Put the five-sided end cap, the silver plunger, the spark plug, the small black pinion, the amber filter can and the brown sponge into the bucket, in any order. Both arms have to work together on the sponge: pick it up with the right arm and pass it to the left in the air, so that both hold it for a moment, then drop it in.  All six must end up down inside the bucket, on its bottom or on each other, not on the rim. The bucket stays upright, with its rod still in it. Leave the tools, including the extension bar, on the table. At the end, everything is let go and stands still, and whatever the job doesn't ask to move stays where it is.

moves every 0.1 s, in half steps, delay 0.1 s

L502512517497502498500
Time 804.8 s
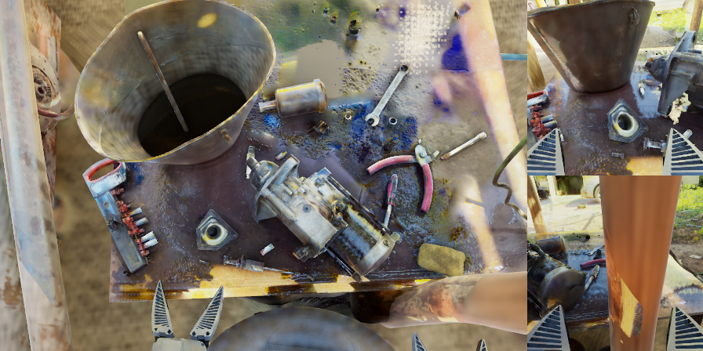C571 R584749249510535593599502488119e546679098 L455752276506539592600504492119e438700118

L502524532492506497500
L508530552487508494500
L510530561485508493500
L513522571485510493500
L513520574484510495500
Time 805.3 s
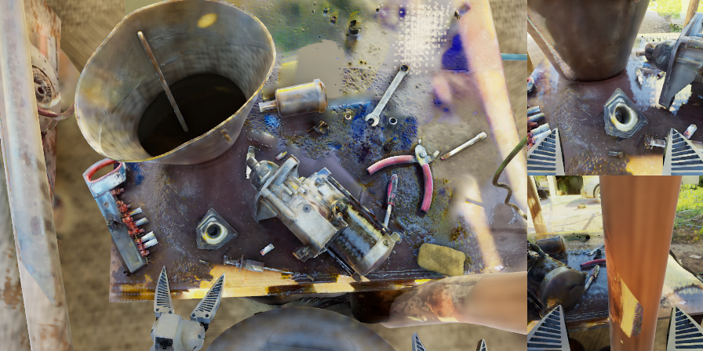C571 R584749249510535593599502488119e546679098 L456760285512548587599499487119e435715129

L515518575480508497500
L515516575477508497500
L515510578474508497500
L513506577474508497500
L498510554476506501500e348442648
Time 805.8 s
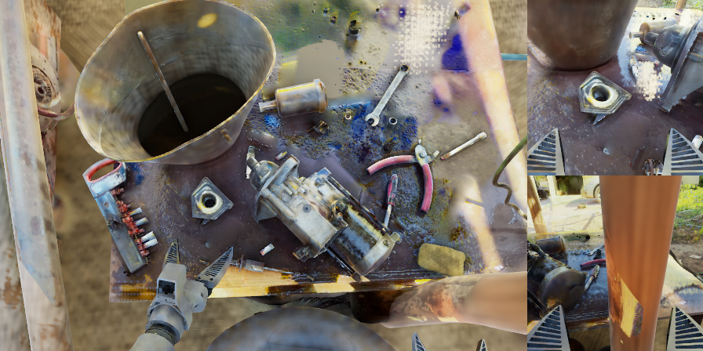C571 R584749249510535593599502488119e546679098 L460765301520561576598491481119e426736163

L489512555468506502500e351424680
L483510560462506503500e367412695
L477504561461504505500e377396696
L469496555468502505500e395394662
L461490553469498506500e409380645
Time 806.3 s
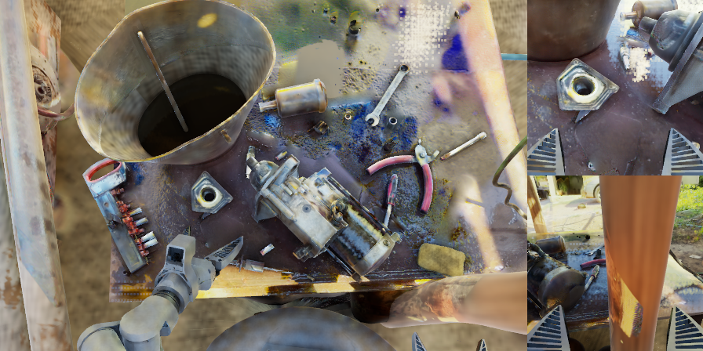C571 R584749249510535593599502488119e546679098 L466769308526572564596486477119e407727187

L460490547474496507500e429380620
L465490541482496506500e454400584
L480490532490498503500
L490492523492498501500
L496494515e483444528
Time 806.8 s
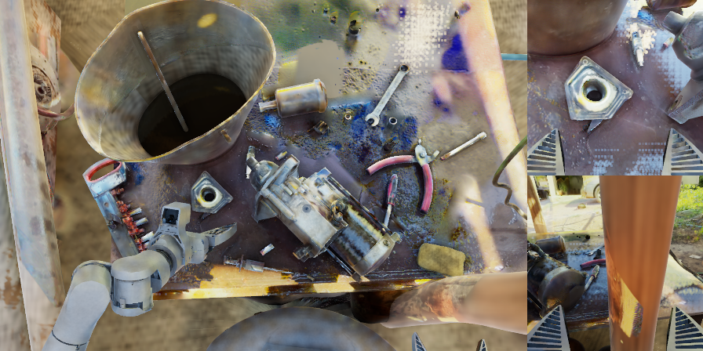C571 R584749249510535593599502488119e546679098 L462769315524584549597484480119e394706210

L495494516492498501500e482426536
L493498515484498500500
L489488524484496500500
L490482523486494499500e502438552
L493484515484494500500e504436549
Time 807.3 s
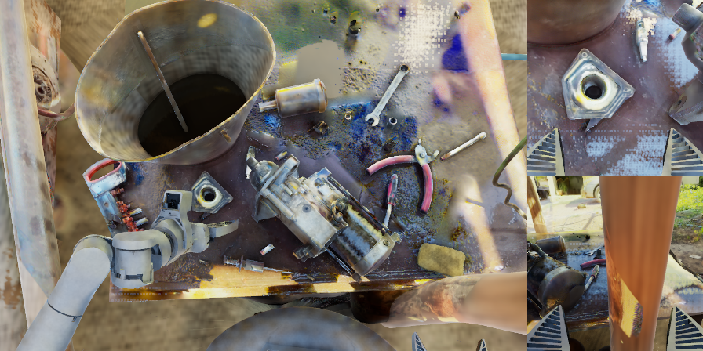C571 R584749249510535593599502488119e546679098 L463771316524590537597481483119e393694220

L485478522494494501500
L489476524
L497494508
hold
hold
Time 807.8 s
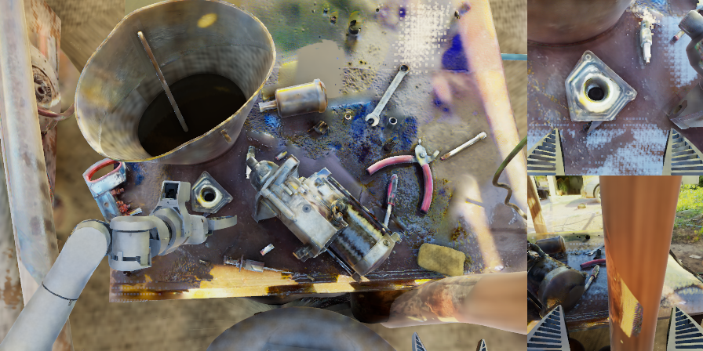C571 R584749249510535593599502488119e546679098 L461769318524591534597480486119e393687225

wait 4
L489498507506506499492
L480496512513512500492
L474504510516518502500
L476510511518524504500e486486466
L484512513519528502500e486486469
L483506522523528503500
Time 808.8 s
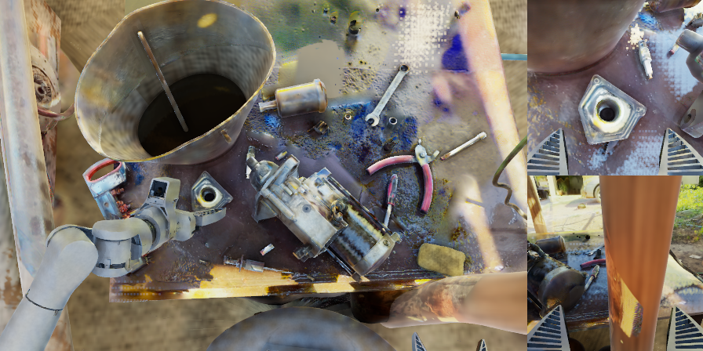C571 R584749249510535593599502488119e546679098 L455766326529584546593485468110e391685219

L494512521522528502500
L499518517517530501500
L504516518517530501500
L506518518517528501500e499514492
L517526514516524500500e502534494
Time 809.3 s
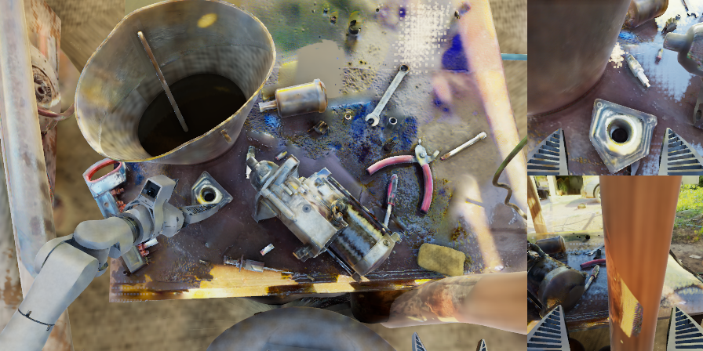C571 R584749249510535593599502488119e546679098 L454768332540575552582496443110e389684215

L531534509512520494500
L531534509511516496500
L527530514511514496500
L526522513508510496500e509538505
L520514513507506498500e510536503
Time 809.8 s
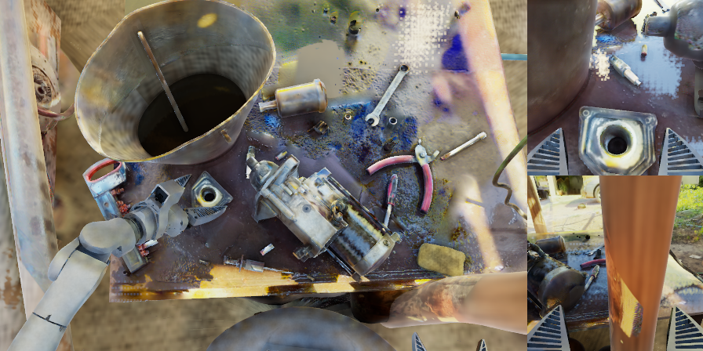C571 R584749249510535593599502488119e546679098 L459775335549570552573500432110e390690215

L519510508504504498500
L513510506
L508504503501502498460
L506500502501502498460
L503502500501500498460
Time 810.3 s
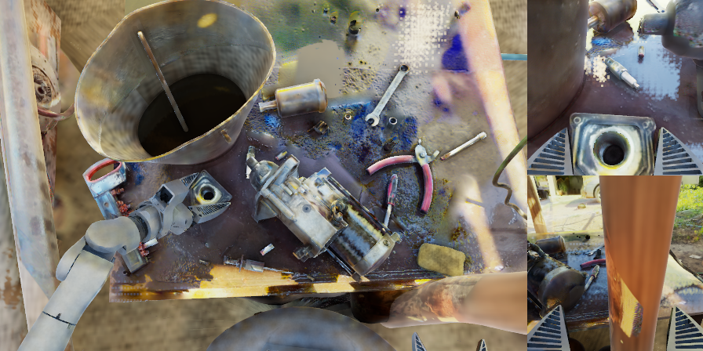C571 R584749249510535593599502488119e546679098 L462777336551568553571501430098e392694216

L503502500500500500460
L503502500500500500460
L508484493500502500490
L511468489500504500490
L519438479499510502490
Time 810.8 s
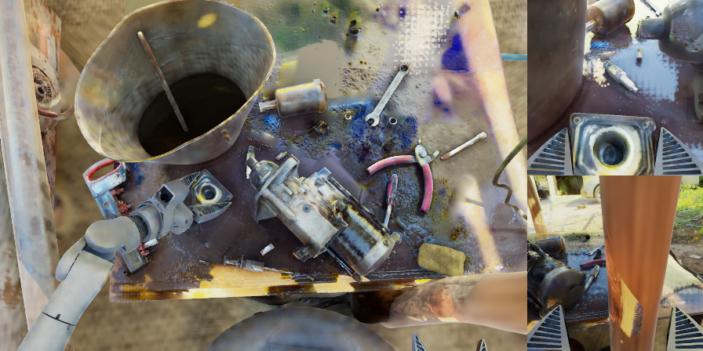C571 R584749249510535593599502488119e546679098 L463775336552567553571502429098e391694215

L525416471499514502490
L515442484500508500490e495488493
L505484491e499510494
L505510491
L504504495
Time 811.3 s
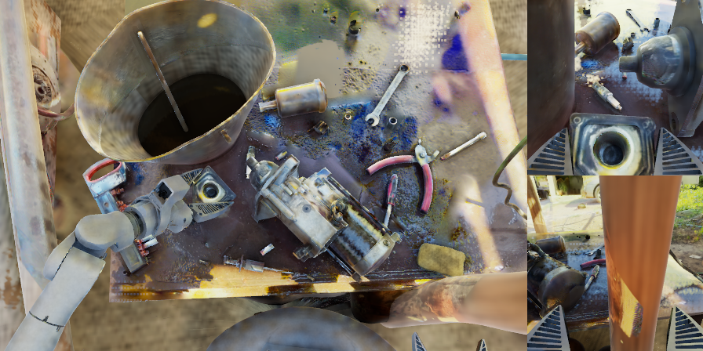C571 R584749249510535593599502488119e546679098 L466763333555567550566502425098e390689214

L501502496
L501502496
hold
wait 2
L507474491502504501490
L514448483502506501490
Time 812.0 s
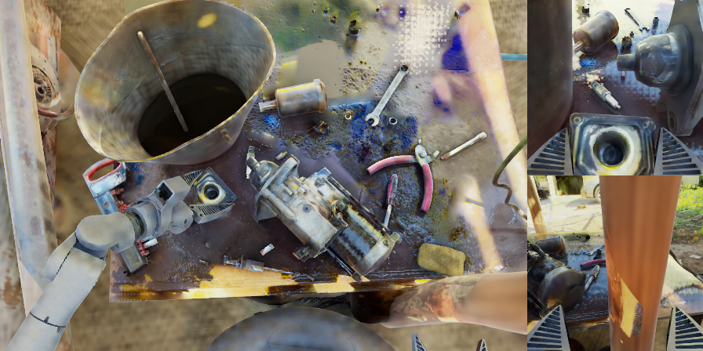C571 R584749249510535593599502488119e546679098 L466762332555567550566502425098e390689214

L517422472504510501490
L517408465506512502490e492486478
L518404461505512504490e493494479
L520402462504510501490
L514394470509510502490
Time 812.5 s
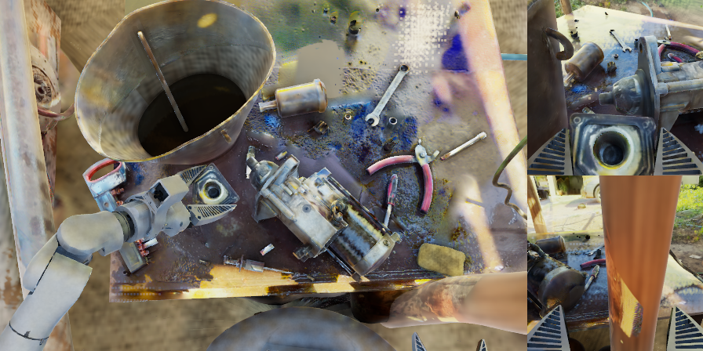C571 R584749249510535593599502488119e546679098 L470739326558566548559507420098e388684210

L511394470508510503490
L503394480508508503490e498480499
L494386495510506503490e499482504
L475390531513500503490
L459402559513496506490
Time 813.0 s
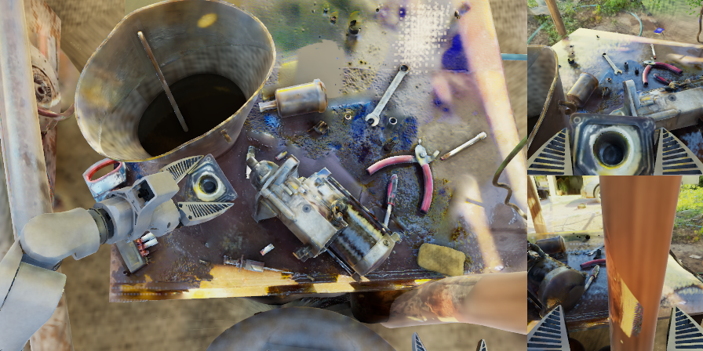C571 R584749249510535593599502488119e546679098 L470711323560563550554515417098e387677209

L456428569512494504490
L458442569510494503490e507476533
L461456566508492503490e508496542
L477454548507494501490
L474462549506494502490
